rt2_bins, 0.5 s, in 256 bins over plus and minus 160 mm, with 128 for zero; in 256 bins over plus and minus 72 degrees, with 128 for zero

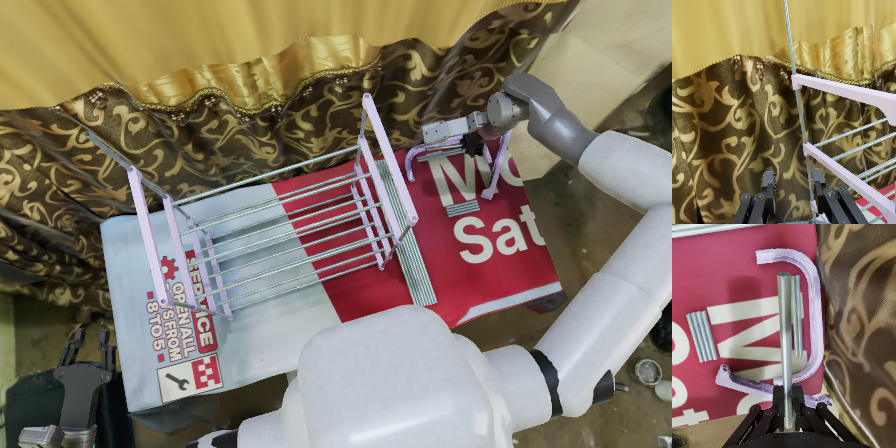R 475 -363 221, 17 4 -98, 98 -7 17, 6. L 222 427 463, 94 -33 7, -33 -94 -8, 30. Camera 121 44 1231, 23 -6 -97, -25 -97 0

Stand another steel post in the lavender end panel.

0 120 165 228 148 119 130 255 128 128 128 128 128 128 148
